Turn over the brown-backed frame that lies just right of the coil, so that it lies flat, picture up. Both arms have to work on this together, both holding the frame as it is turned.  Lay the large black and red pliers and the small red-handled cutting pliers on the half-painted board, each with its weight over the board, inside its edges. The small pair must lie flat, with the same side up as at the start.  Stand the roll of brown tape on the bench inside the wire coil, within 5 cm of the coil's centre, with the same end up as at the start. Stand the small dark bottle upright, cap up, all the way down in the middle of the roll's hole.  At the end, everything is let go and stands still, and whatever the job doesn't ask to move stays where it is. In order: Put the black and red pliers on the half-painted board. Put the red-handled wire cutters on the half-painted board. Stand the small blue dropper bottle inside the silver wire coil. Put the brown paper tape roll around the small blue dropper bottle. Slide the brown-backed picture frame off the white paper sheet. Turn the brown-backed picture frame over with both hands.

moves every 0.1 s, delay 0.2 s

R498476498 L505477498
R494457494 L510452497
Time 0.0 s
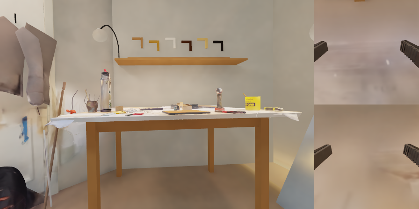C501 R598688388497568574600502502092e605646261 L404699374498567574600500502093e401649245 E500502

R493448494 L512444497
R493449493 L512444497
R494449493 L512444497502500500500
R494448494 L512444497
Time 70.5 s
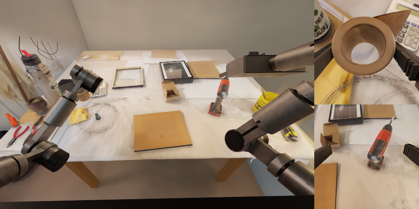C543 R570570364498565576600500503092e558587305 L394620397458574552578500563063e404600302 E500545

L528503472500518500490e490523481
L527504470500517500490e491520482
L525503469500516500490e492518482
L522502471499515500490e493515484
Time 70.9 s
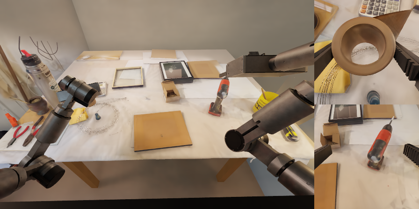C543 R570570364498565576600500503092e558587305 L406621387473574561591500541063e401610295 E500545

L517502475499512500490e494511487
L513501480500509500490e495508489
L508501488500505500490e497505493
L503500495e499501497
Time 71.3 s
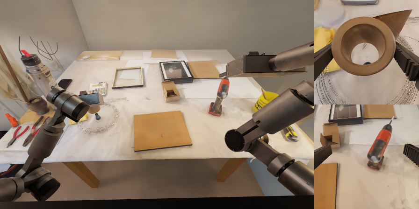C543 R570570364498565576600500503092e558587305 L414622376485574565598500522063e398616289 E500545

hold
hold
hold
hold
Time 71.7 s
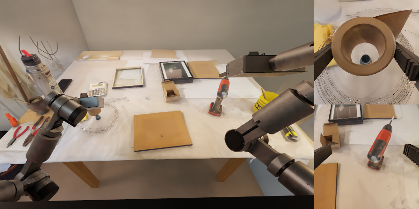C543 R570570364498565576600500503092e558587305 L416623374487575565598500519063e398617288 E500545

L500501500
L500502500
L500503500
L500503500
L500503500
L501503500
L501503500
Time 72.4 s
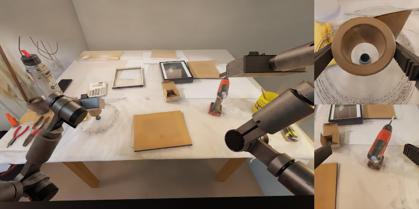C543 R570570364498565576600500503092e558587305 L416624374487575565598500519063e397618287 E500545

L500502500
L500502500
L500503500
L500503500
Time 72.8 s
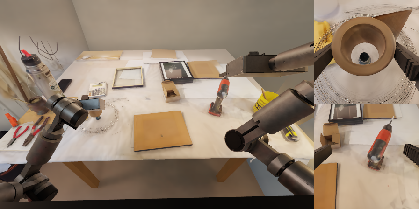C543 R570570364498565576600500503092e558587305 L416626374487575565598500519063e397619286 E500545

L500502500
L500502500
L500503500
L500503500
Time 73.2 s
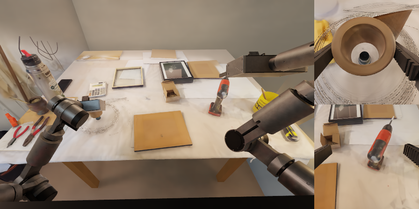C543 R570570364498565576600500503092e558587305 L416627374487575565598500519063e397619285 E500545

L500503500
L500503500
L500503500
L501502500
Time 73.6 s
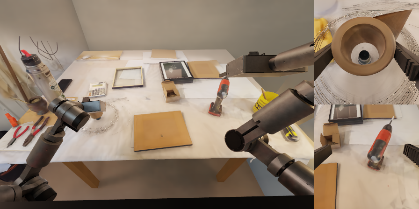C543 R570570364498565576600500503092e558587305 L416629374487575565598500519063e397620284 E500545

hold
L500501500
L500503500
L500503500
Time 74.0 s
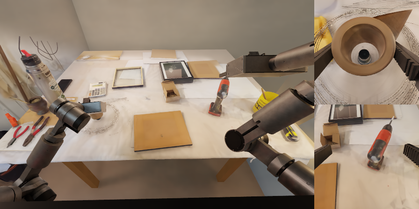C543 R570570364498565576600500503092e558587305 L416630374487575565598500519063e397620284 E500545

L500502500
L500503500
L500503500
L500503500
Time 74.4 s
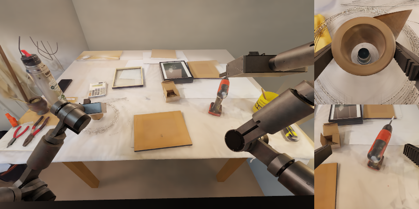C543 R570570364498565576600500503092e558587305 L416631374487575565598500519063e397621283 E500545

L500503500
hold
L500501500
L500502500
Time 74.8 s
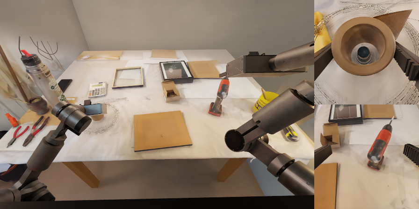C543 R570570364498565576600500503092e558587305 L416633374487575565598500519063e396622282 E500545

L500503500
L500503500
L500503500
L500503500
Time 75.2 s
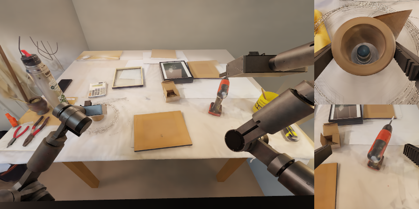C543 R570570364498565576600500503092e558587305 L416634374488575565598500519063e396622281 E500545

L500502500
L500502500
hold
L500502500
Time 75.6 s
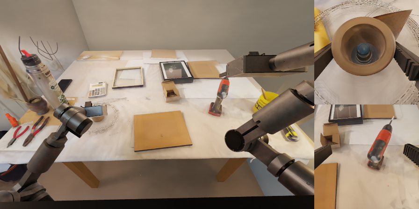C543 R570570364498565576600500503092e558587305 L416635374488575565598500519063e396623280 E500545

L500502500
L500501500
L500502500
L500500500
